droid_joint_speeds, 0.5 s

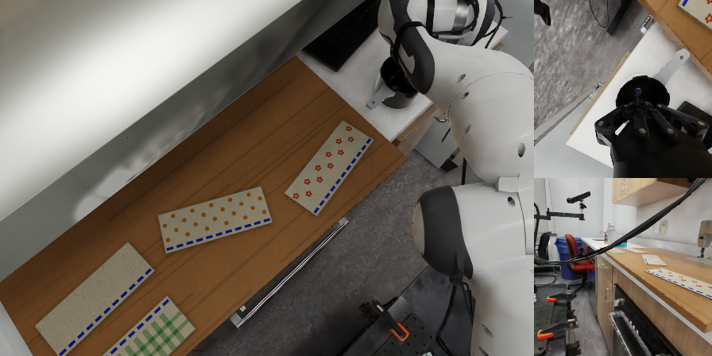R joints -31 45 -19 -68 13 111 3, 538 -521 79, -3 0 -100, 79 61 -2, 6. Camera 325 141 907, 28 -26 -93, -68 -73 0

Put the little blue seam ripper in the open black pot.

[0.00, 0.05, 0.00, -0.04, 0.03, 0.08, -0.01, 0.99]
